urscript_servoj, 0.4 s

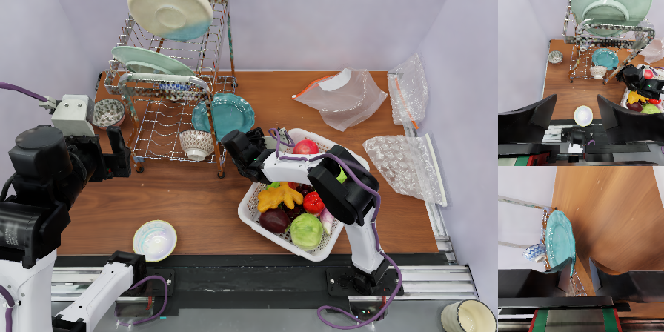R joints 48 119 73 0 44 97, 415 23 69, 85 -8 -52, -50 -43 -75, 38. L joints -10 46 88 -68 -8 -3, 185 295 388, 91 0 -42, -1 -100 -1, 86. Camera -171 13 954, 49 -1 -87, 0 -100 1
servoj([0.8450, 2.0704, 1.2772, -0.0016, 0.7646, 1.6893]) # right
rq_move(140) # right
servoj([-0.1676, 0.8026, 1.5422, -1.1801, -0.1446, -0.0585]) # left
rq_move(0) # left

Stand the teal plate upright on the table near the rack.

servoj([0.8180, 2.1240, 1.3408, 0.0340, 0.7158, 1.6541]) # right
rq_move(142) # right
